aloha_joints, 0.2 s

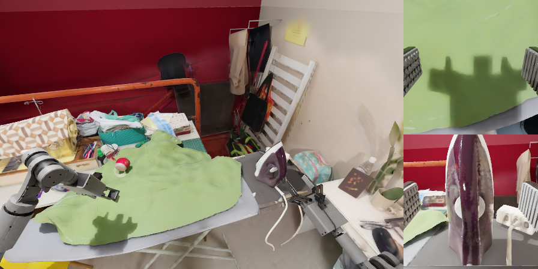R joints -103 71 75 -79 26 -46 10, 568 -366 141, 91 37 21, 38 -92 -2, 79. L joints 56 93 -81 -111 -16 114 -27, 500 349 134, 36 -8 -93, -19 -98 1, 79. Torso joints 206. Base. Camera 55 -2 724, 82 0 -58, -1 -100 -1
[0.982, 1.621, -1.406, -1.941, -0.271, 1.996, -0.465, 0.98, -1.790, 1.246, 1.314, -1.386, 0.461, -0.808, 0.169, 0.98, 0.206, 0.000, 0.000, 0.000]

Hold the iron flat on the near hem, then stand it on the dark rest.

[0.982, 1.621, -1.406, -1.941, -0.271, 1.996, -0.465, 1.00, -1.870, 1.187, 1.362, -1.574, 0.517, -0.670, 0.132, 0.99, 0.206, 0.000, 0.000, -0.001]
